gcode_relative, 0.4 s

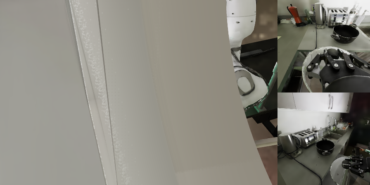R 277 357 174, 84 -5 -54, -6 -100 0, 48. Camera 782 1022 1162, -24 -67 -70, -94 33 0

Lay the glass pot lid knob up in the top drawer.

G91 G1 X9.7 Y2.0 Z-57.9 A0.6 B10.3 C0.4 S8.4
